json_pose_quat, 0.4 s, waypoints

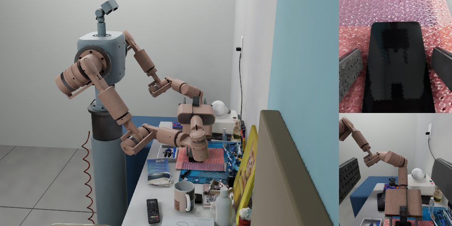R 460 -209 326, -8 99 8, 100 8 -3, 81. L 471 -103 23, 1 -71 -71, -100 -1 -1, 81. Camera 515 -1840 866, -10 93 -34, 99 10 0
{"right": {"position": [0.460, -0.209, 0.326], "rotation": [0.547, -0.468, -0.490, -0.492], "gripper": 0.081}, "left": {"position": [0.471, -0.103, 0.023], "rotation": [0.267, 0.655, -0.652, 0.273], "gripper": 0.081}}

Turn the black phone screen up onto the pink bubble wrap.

{"right": {"rotation": [0.550, -0.467, -0.486, -0.492], "gripper": 0.082}, "left": {"position": [0.470, -0.102, 0.032], "rotation": [0.268, 0.653, -0.653, 0.273], "gripper": 0.082}}
